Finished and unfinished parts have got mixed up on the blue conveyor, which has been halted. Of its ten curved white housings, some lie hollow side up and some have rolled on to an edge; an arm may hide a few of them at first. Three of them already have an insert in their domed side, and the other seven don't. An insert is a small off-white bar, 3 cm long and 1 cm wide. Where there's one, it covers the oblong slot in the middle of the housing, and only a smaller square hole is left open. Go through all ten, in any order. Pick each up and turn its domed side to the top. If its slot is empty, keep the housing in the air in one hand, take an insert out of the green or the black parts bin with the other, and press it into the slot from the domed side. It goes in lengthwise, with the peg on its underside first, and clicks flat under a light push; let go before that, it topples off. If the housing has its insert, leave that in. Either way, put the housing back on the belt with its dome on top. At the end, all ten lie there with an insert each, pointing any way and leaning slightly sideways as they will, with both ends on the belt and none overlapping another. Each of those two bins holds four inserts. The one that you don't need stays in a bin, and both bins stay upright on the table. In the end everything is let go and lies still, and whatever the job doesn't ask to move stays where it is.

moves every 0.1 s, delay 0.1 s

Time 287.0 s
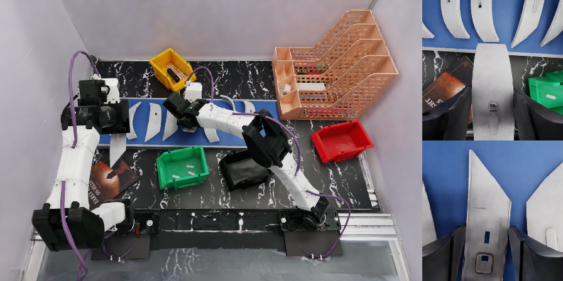C561 R491727401504571570600499496049 L435686366498581558600499505045

R494428494507503519490
R494422493510504525490
R493429496511504523490
R491425500515506527490
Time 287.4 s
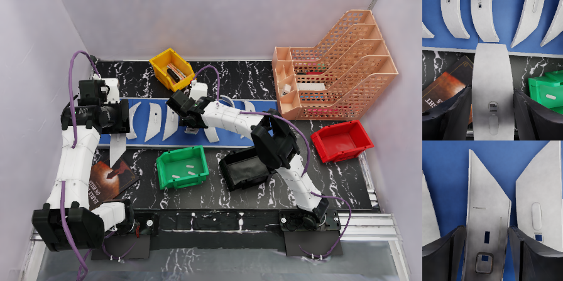C561 R494721394500576565600506494049 L435686366498581558600499505045

R491425502517507529490
R496429494516507532490
R493424492516507536490
R485427500516505532490
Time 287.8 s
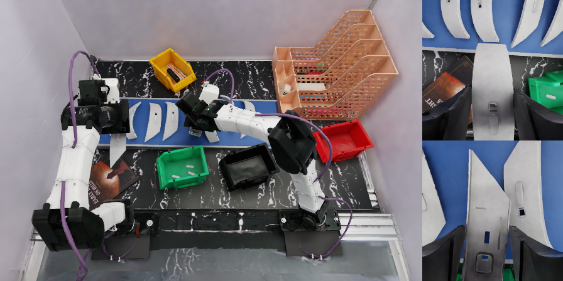C561 R497715389492574567597520488049 L435686366498581558600499505045

R482427500516505534490
R482431497515505536490
R489435489513505537490
R488429488514505540490
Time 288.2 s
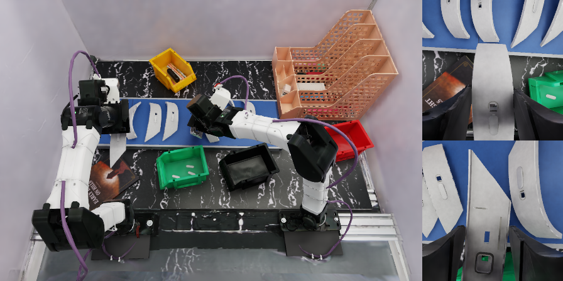C561 R498709384481570569590540484049 L435686366498581558600499505045

R483428497515505535490
R483428497515505536490
R485430496514505536490
R492433490513505539490
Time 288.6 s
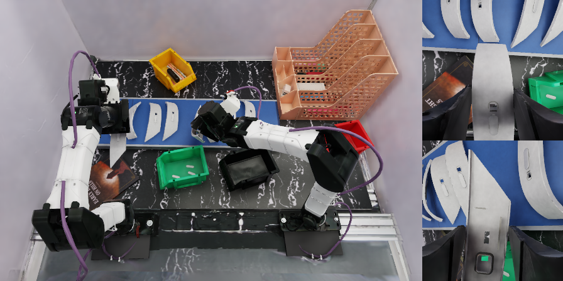C561 R499704378469563571578560482049 L435686366498581558600499505045

R493427488514506541490
R489428495514505535490
R489426495514505536490
R492427494513505537490
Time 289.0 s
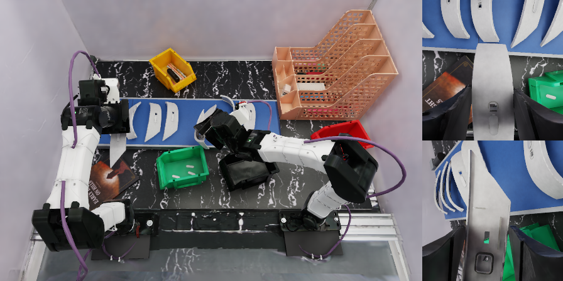C561 R500701372460555573564574480049 L435686366498581558600499505045

R499430487512506539490 L504501504500500501490
R500426485512506542490 L508501508500500502490
R497428493513505536490 L508501508
R499427494513506536490 L516503519500500503490
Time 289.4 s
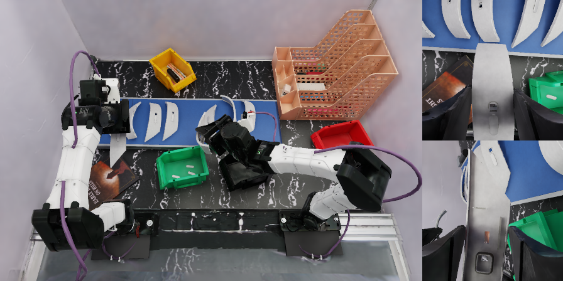C561 R501695366450543575544587479049 L436686366497581558600500505045

R503427493512507537490 L522503528501499505490
R504433494511507533490 L519501528502499504490
R505431494511507532490 L523497533505498505490
R506430496511507533490 L523493536507497505490
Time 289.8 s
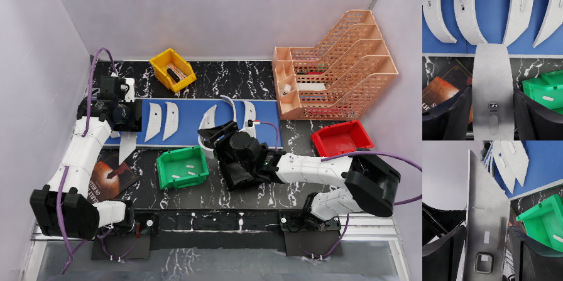C561 R501691361444533576526594479049 L443690370496584554600504501045

R509433493510507533490 L529493542508497507490
R508438496510506529490 L524494534507497505490
R509436496510507529490 L522495533507496505490
R510435495510507531490 L524494533508495505490
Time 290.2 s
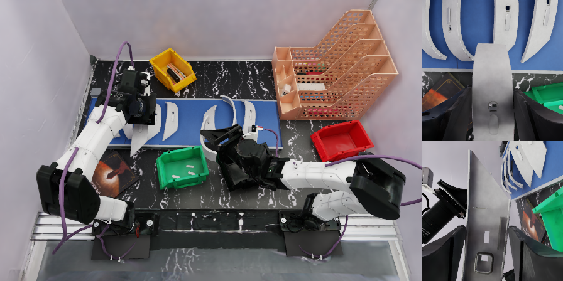C561 R502687358441524577513597479048 L451692378493583555600509499045

R512435490509506532490 L531494540508496507490
R511437494509506529490 L526496532507497505490
R513435494509506530490 L525497531508496505490
R514435493508506531490 L526496531508496506490
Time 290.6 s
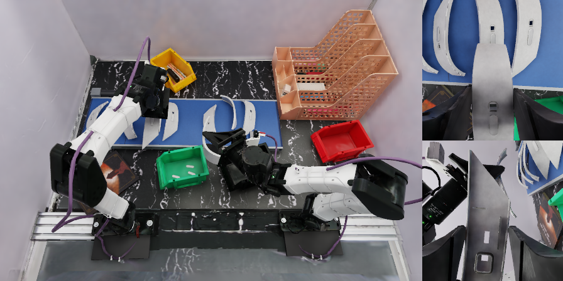C561 R503684355440516578500598480048 L459693385488581557599515499045

R517437489507506533490 L533495537509496507490
R515439493507506529490 L528496531508497505490
R517438493507506531490 L527499528509496506490
R519437493506506532490 L526499528510494507490
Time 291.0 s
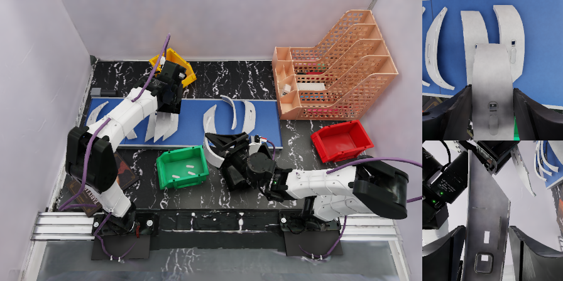C561 R504679351438507578486597481048 L468695392484578560598521499045

R521438489506506534490 L532499535512493508490
R523438487505505535490 L538506535512495508490
R526437487504505536490 L536511532512495508490
R527441488503505535490 L530511530511495507490
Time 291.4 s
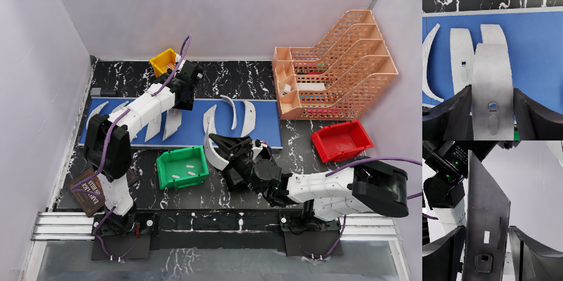C561 R506674348439496579471594482048 L476697399477574563596528503045

R528443489502505535490 L527516528510495507490
R530445489501505535490 L525520526509495506490
R527451493501505530490 L518516520508496505490
R526456496500505527490 L513518515506496504490
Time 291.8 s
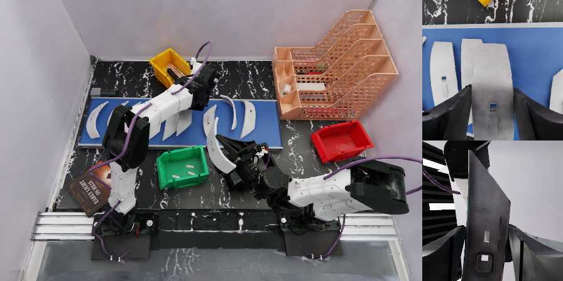C561 R509667343441483579451586482048 L485707406470569566593535505045

R524460498500505523490 L508516512505497504490
R521465498500505521490 L507514511504497503490
R519468499501504518490 L506516509503498503490
R517470500501504516490 L505514508502498503490
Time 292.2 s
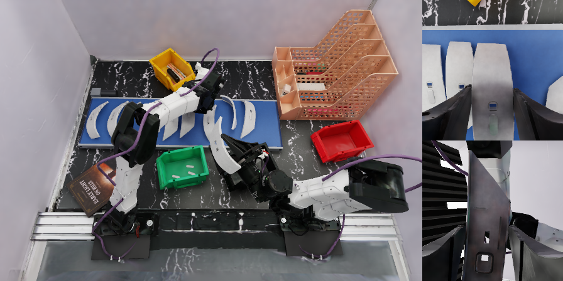C561 R512663342444477580443580482048 L487714408467568566592538506045

R517471501501504514490 L505511507503498503490
R516472501501504513490 L504509506502498503490
R515473501501504513490 L504505506503498502490
R514473500501503512490 L504504506503498502490
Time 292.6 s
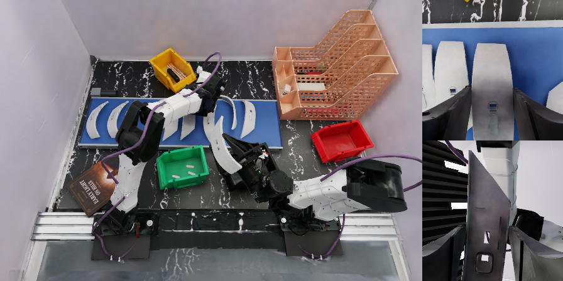C561 R512662342445476580441579483048 L487718409466569564591540505045

R512476500501502511490 L505503506503498502490
R508481500501501508490 L505504506503498502490
R503488500501501505490 L504504506503498502490
R499494500 L504502505504498502490
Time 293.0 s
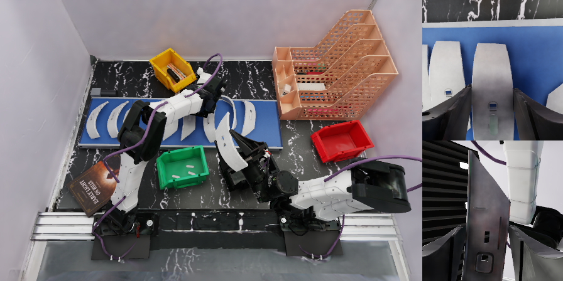C561 R516656342450471582433572485048 L487720409465569563591541505045

R497498499 L504500505504498502490
R496502499 L504500505504498502490
R496504500 L503501505502499501490
R496504500501500497490 L503502505501501500490
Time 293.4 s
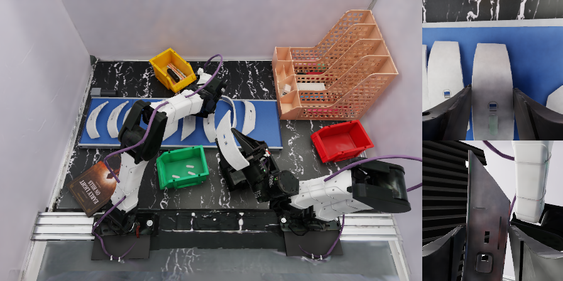C561 R517655342451469582430570485048 L487721409465569563591541505045

R497503500 L503502505501501500514
R498503500 L504502504501501500513
L505502503500501501513
L504503502
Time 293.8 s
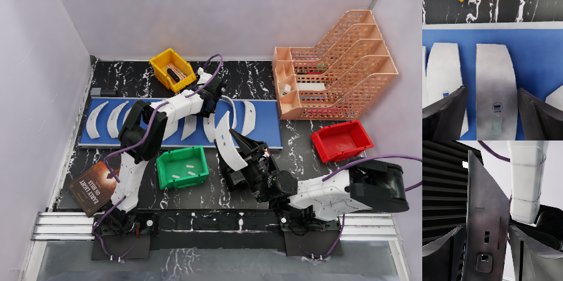C561 R516656342451470582432572486048 L488720409466569564591540506056

L504502502
L503501501
L503500501
hold
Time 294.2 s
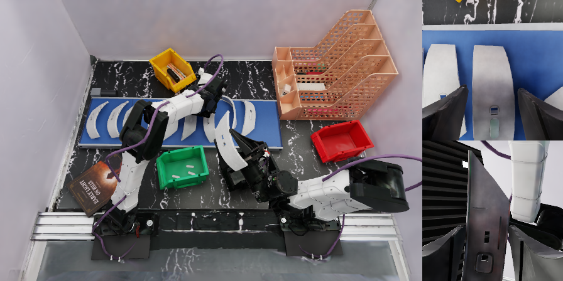C561 R516655342451470582432572486048 L488721410466569564591541506057

hold
hold
hold
hold
